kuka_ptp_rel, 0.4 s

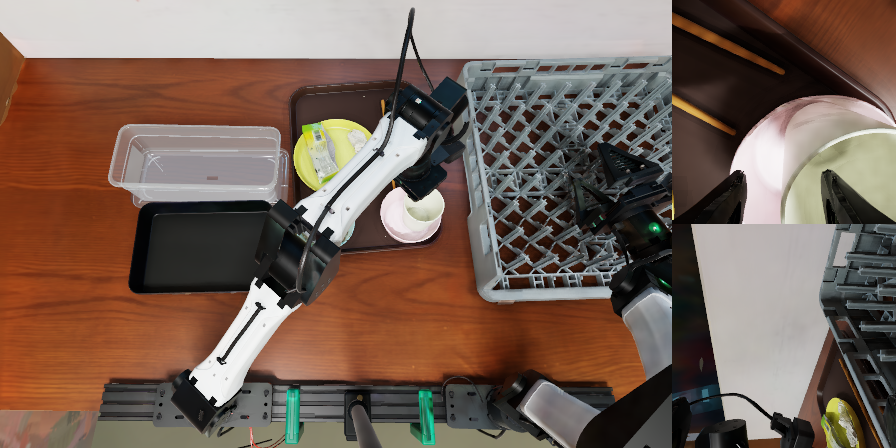R joints -37 79 34 29 -56 73, 357 -362 225, 94 30 -16, -13 -13 -98, 91. L joints -41 148 146 -81 8 9, 384 -108 93, 2 -19 -98, -77 -63 10, 35. Camera 64 36 792, 33 1 -94, 1 -100 0

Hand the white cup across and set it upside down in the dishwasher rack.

L: PTP_REL {A1 0.00, A2 -1.01, A3 -4.62, A4 3.70, A5 0.10, A6 0.00}
L: GRIP(36.0)
